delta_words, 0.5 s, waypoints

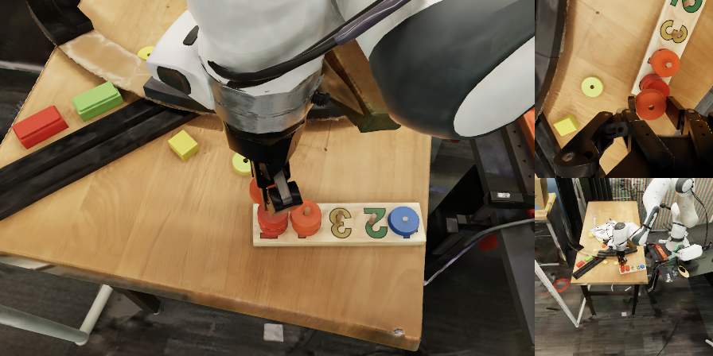R 1 451 222, 3 100 0, 32 -1 -95, 37. Camera 544, 0 89 46, 100 0 0

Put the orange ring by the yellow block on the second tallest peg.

R right 50 down 6 near 10 cw 13 tipleft 2 close 17
